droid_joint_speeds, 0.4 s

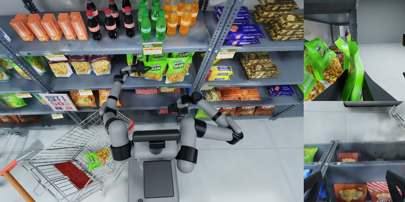R joints -4 74 -7 -142 -22 -50 -91, 304 -177 -16, -1 3 -100, 1 100 3, 89. L joints -37 16 -20 -68 45 -3 -81, 572 -6 189, -6 -98 21, -100 6 -4, 18. Camera -186 31 1043, 49 -3 -87, -5 -100 1

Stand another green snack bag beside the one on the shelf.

[0.00, 0.00, 0.00, 0.00, 0.00, 0.00, 0.00, 0.01, -0.04, -0.09, 0.04, 0.17, -0.06, -0.04, -0.07, 0.85]
